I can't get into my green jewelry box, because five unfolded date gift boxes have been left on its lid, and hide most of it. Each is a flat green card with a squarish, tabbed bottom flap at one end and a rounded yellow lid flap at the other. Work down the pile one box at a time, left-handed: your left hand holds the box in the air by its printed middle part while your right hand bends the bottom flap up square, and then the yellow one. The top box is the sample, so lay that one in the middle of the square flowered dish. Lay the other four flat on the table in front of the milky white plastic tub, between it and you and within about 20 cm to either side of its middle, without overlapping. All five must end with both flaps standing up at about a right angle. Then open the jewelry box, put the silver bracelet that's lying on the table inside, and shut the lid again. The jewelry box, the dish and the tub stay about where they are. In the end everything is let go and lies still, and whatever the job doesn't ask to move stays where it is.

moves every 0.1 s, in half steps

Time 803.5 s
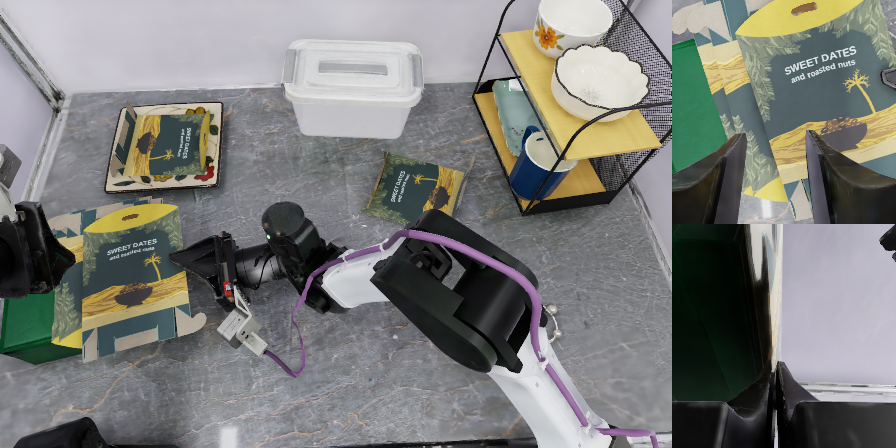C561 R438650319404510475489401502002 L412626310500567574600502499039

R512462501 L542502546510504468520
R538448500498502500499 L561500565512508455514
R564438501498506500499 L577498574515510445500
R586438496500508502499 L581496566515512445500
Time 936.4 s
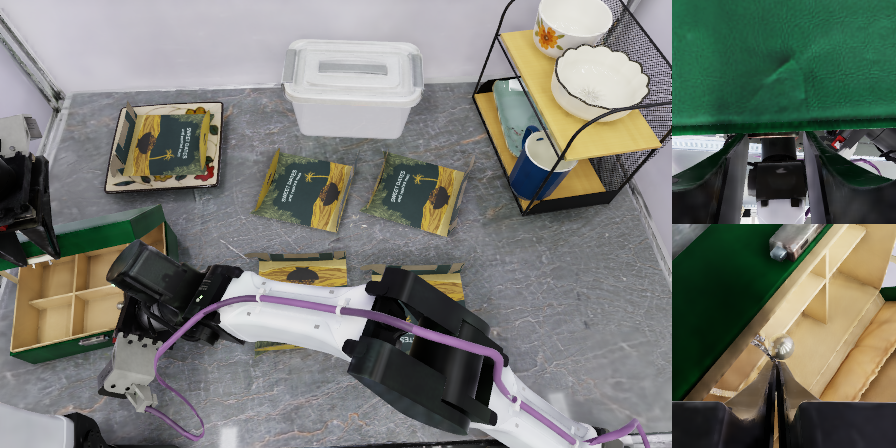C561 R419661311425566504434425508003 L408625311499600502598500522033

R500502496
R502502496
hold
hold
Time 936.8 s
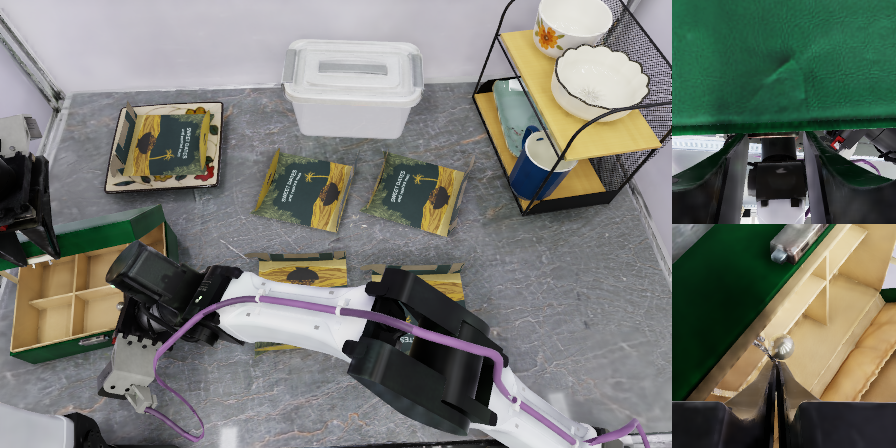C561 R419661310425566504434425508003 L408625311499600502598500522033

hold
hold
hold
R502498500498500500514
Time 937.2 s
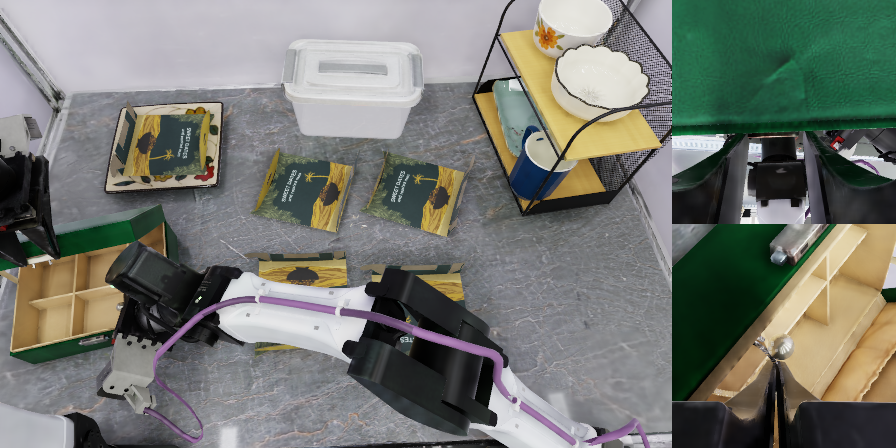C561 R419661310425566504434425509003 L408625311499600502598500522033

R504496500500500500514
R508486500500500502512
R514476499
R530460499500500504500
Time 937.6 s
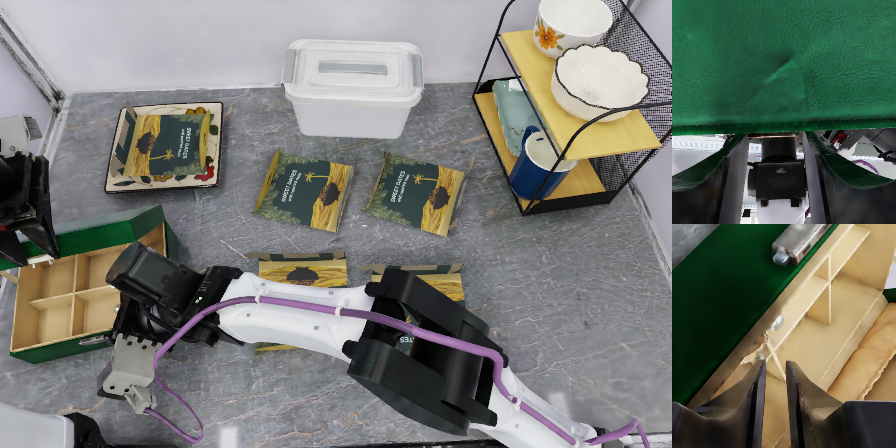C561 R419661310425567504434426509016 L408625311499600502598500522033

R548444498498500506500
R562414499499500512500
R568394497499500518500
R572388507497500524500
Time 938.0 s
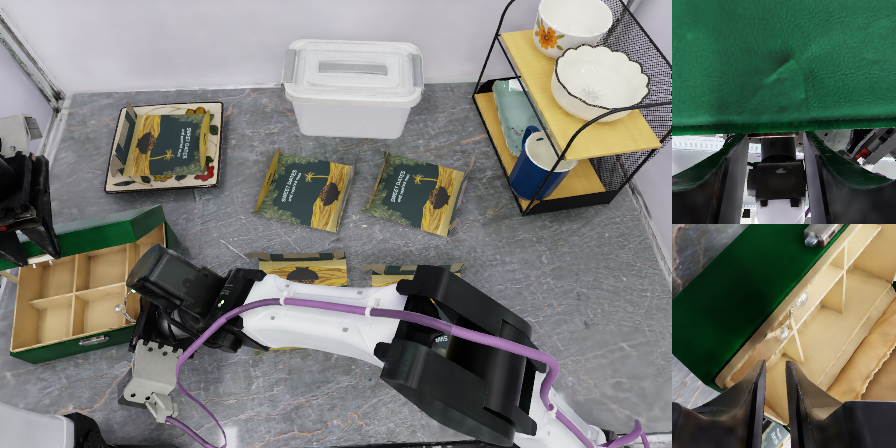C561 R430657307427568503432427511015 L408625311500600502598500522034

R569394513493500526500
R559414515493500524500
R551432513491500522500
R546446504489498517500
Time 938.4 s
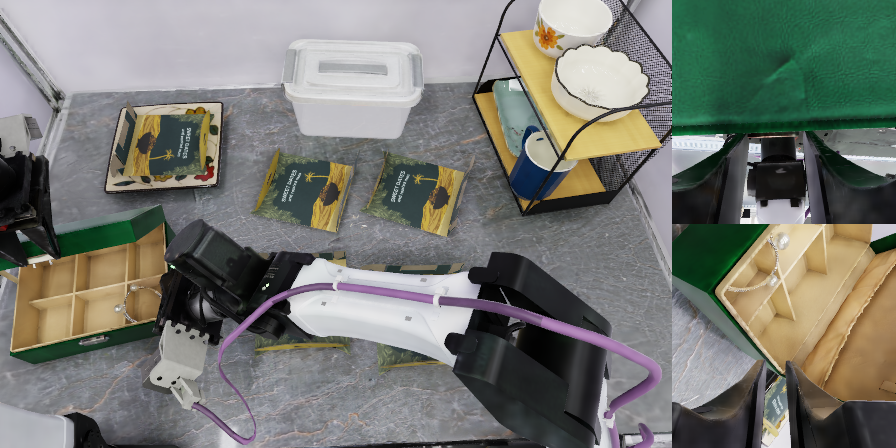C561 R439649310423563502438423515015 L408625311500600502598500522034

R540454502489498515500
R536452504491498516500
R530452503493498516500
R526456501493498516500
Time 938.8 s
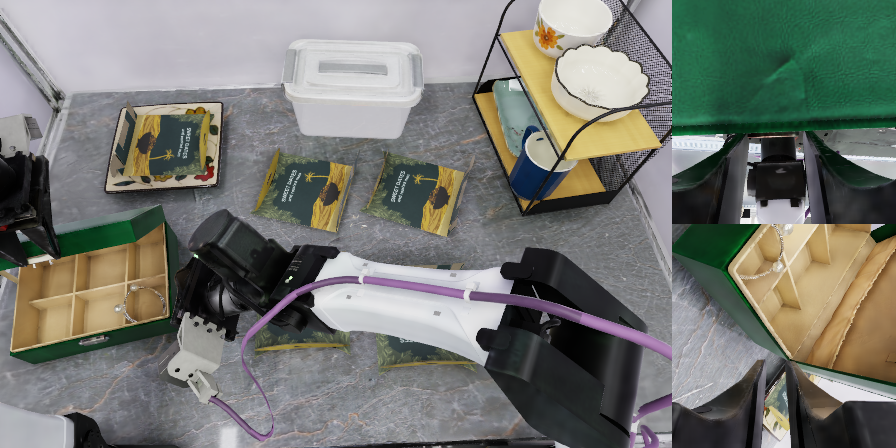C561 R444647310421562500440423520015 L408625311500600502598500522034

R522458501495498514500
R522462501495498514500
R522462501495498512500
R524462501495498512500
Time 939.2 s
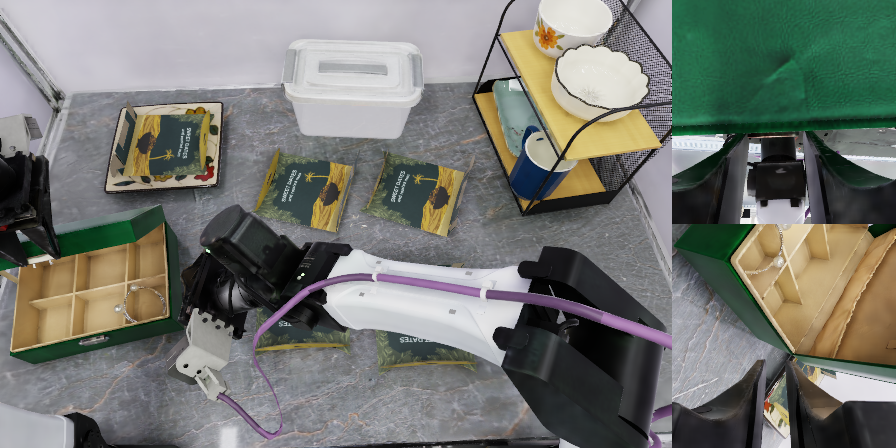C561 R447645310420560499441422522015 L408625311500600502598500522033

R518462501497496512500
R514466499499496512500
R510470498500496510500
R510474498500496510500
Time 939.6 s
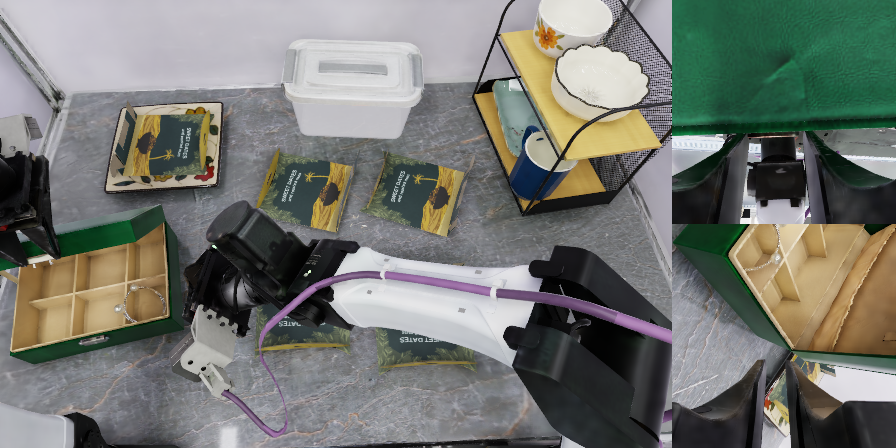C561 R448644311420559499442422523015 L408625311500600502598500522033

R508472500500496510500
R508472500500498508500
R506474502502498508500
R502478500502498506500
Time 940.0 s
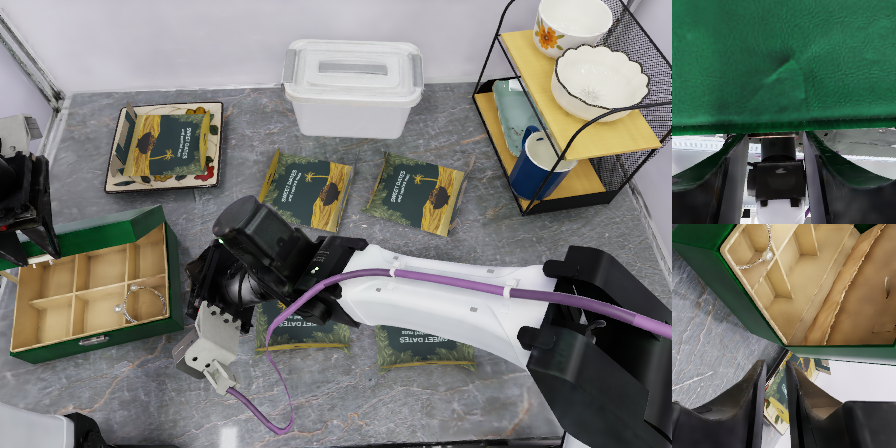C561 R449641311418557498444420522015 L408625311500600502598500522033

R500492498
hold
R500508500
R502508500
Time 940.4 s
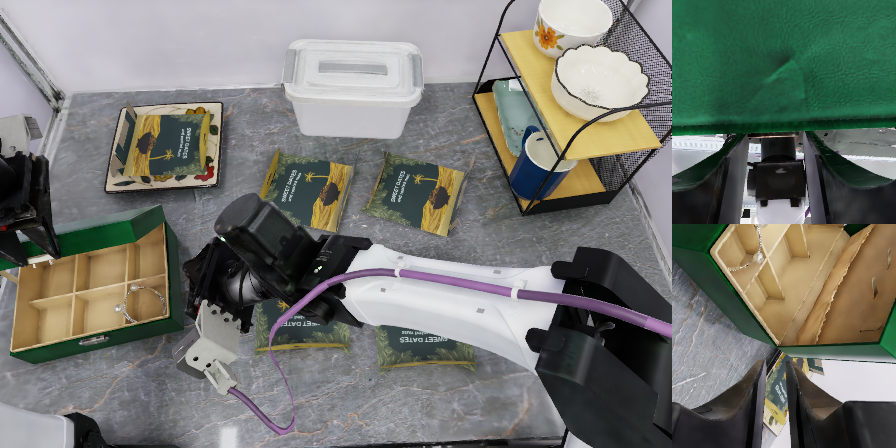C561 R449640310417556497445419522015 L408625311500600502598500522033

R502508500
R502508500
R500506502
R500506502
R500504502
R500504502
R500504502
R500504502
R500504502
R500504502
R500504502
R500504502
R500504502
R500504502500500500540 L500504494504500500490
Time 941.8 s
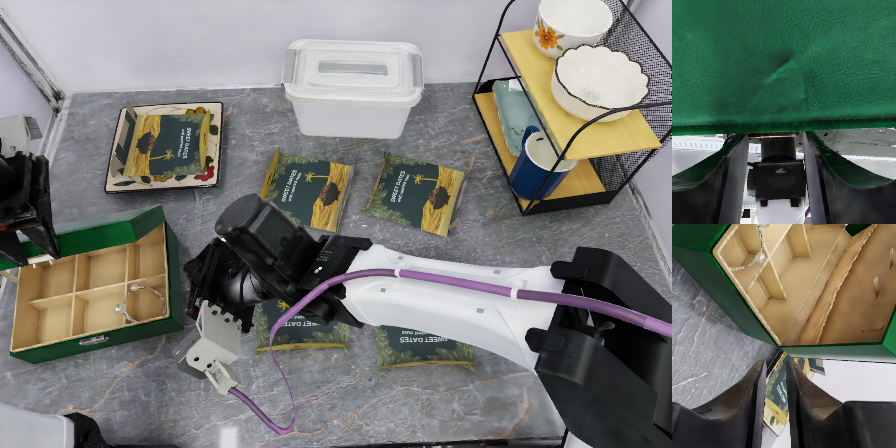C561 R449640310417556497445419522021 L408625311500600502598500522033

R500504500500500500540 L503508488510500502490
R500504500500500500540 L505514482514500503490
R500504500500500500531 L505514480520500505490
R500504500500500500526 L503514484524498507490
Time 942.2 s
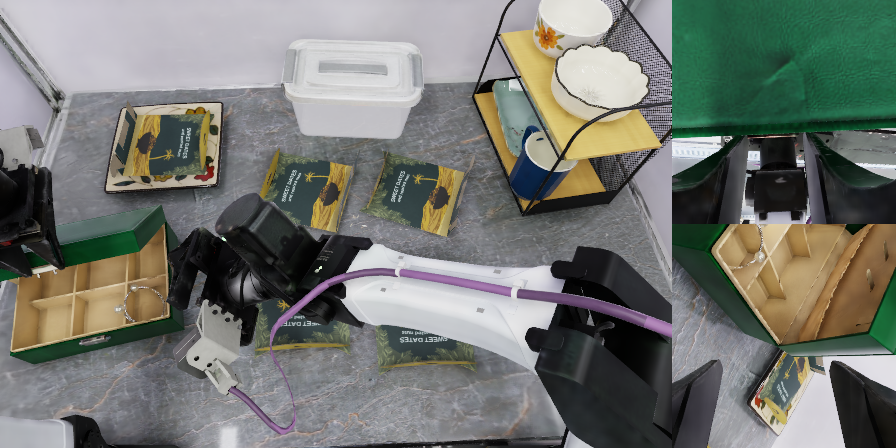C561 R449640311417556497445419522078 L409628308499600507598500522034

R500504500500500500513 L503516482526498507490
L503518480528498507490
L503520480530498509490
L505524478532500510490
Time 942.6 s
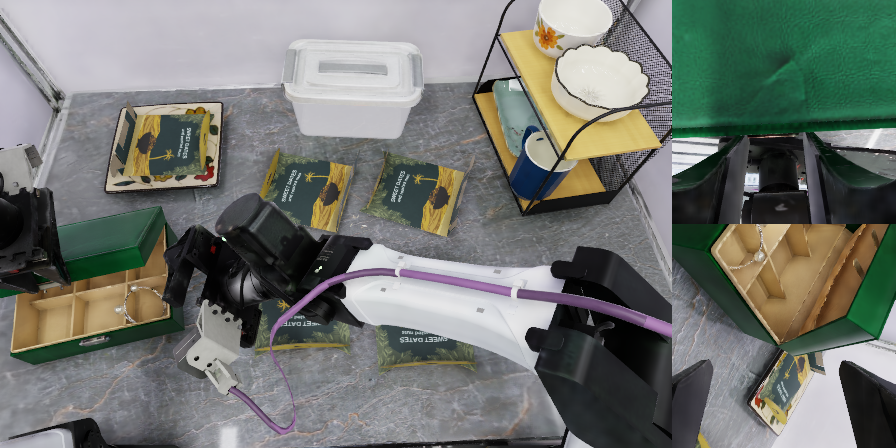C561 R449640311417556497445419522084 L410632304496598519598500522034

L505528478534500510490
L503532480535500512490
L503534480537500512490
L503538484539500512490
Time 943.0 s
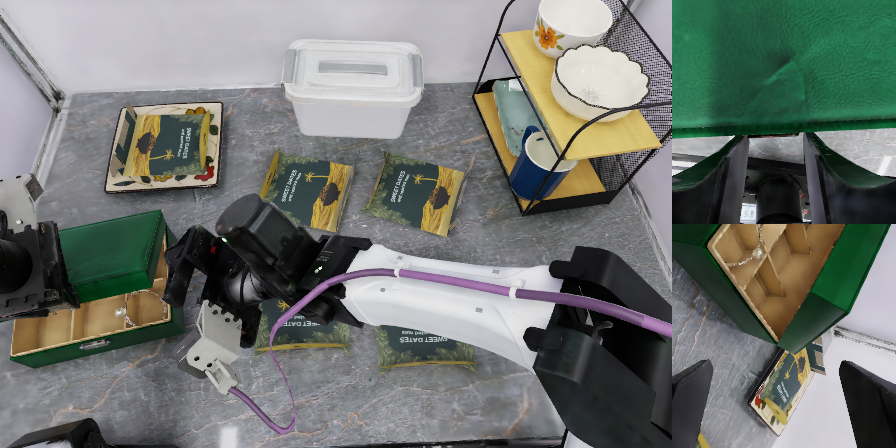C561 R449640311417556497445419522084 L412638298492593535597500522034

L503540486539500512490
L500542490541500512490
L500544496541500512490
L498544500539500512490
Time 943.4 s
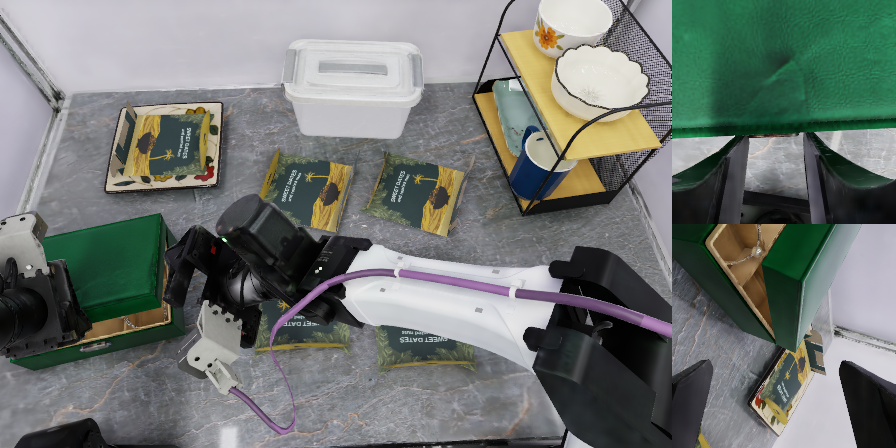C561 R449641311417556497445419522084 L413646294488584552597500522034

L498542502539500512490
L496526508528500509490
L496524510526500509490
L495518514526498509490
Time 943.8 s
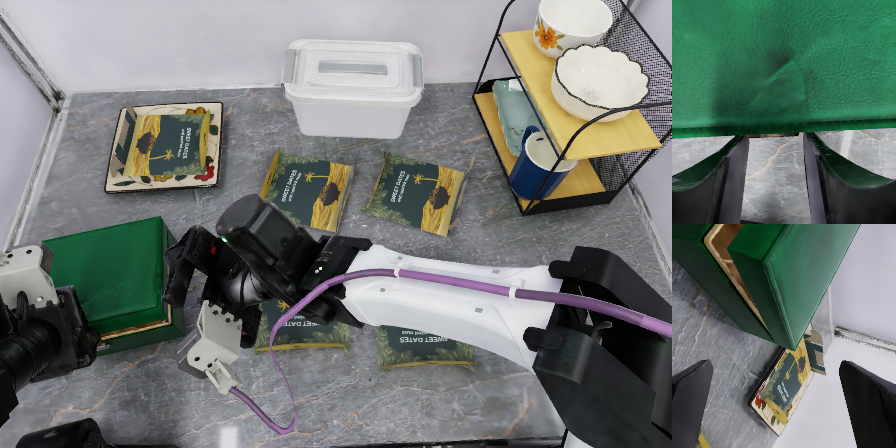C561 R449641311417556497445419522084 L414653292485576563597501523034

L495518516524498509490
L493514516524498509490
L491506518524498509490
L491506520524498509490
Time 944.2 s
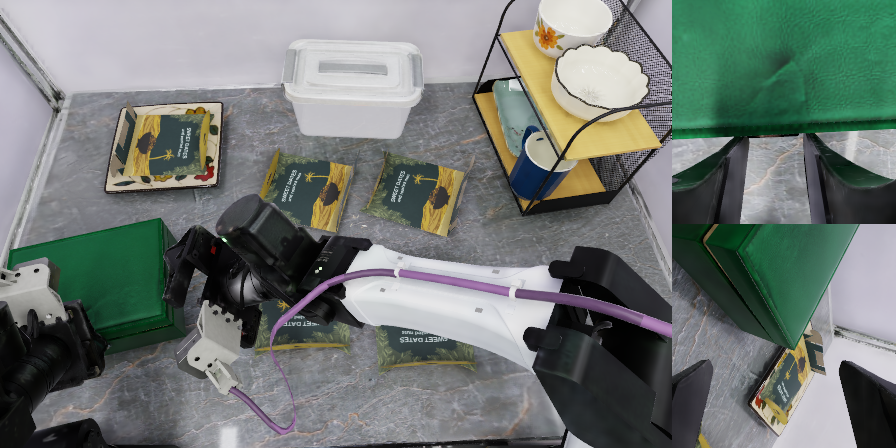C561 R449641311417556497445419522084 L414657291483571569597501523034

L491502520520498507490
L491500520520498507490
L491500520520498507490
L491504520522498509490
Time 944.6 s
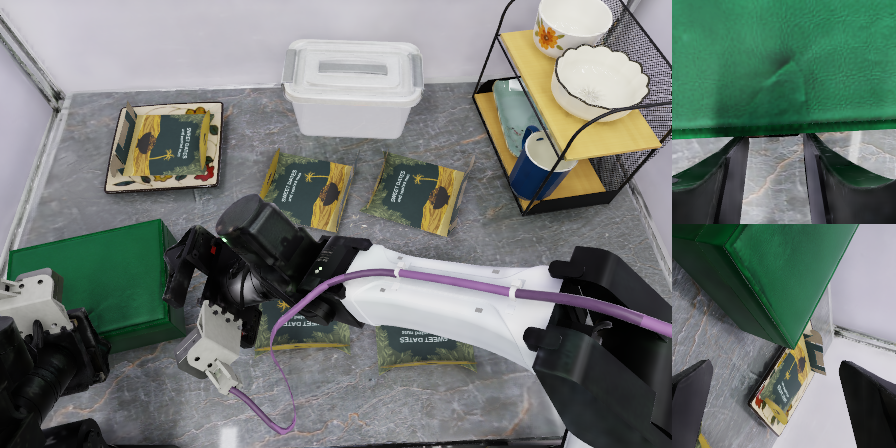C561 R449641311417556497445419522084 L414659291482567572597501523034

L491498520518498507490
L491498520514498507490
L491498520510498504490
L491498520508498504490
